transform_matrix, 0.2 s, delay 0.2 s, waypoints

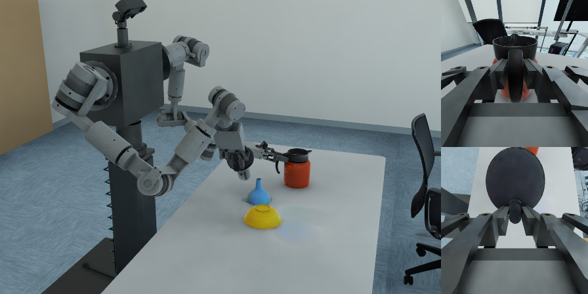R 431 -128 319, 0 56 -83, 100 7 4, 22. L 469 455 133, 87 41 -29, 43 -90 0, 24. Camera 928 -1684 976, -32 88 -34, 94 34 0
right matrix: -0.078 0.997 -0.002 0.431 0.827 0.066 0.558 -0.128 0.556 0.042 -0.830 0.319; gripper: 0.022
left matrix: 0.257 0.430 0.865 0.469 0.126 -0.903 0.411 0.455 0.958 0.003 -0.286 0.133; gripper: 0.024

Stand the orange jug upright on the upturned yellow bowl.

right matrix: -0.080 0.997 -0.006 0.430 0.828 0.069 0.557 -0.129 0.555 0.040 -0.831 0.316; gripper: 0.000
left matrix: 0.260 0.429 0.865 0.460 0.114 -0.903 0.414 0.438 0.959 -0.009 -0.284 0.163; gripper: 0.000
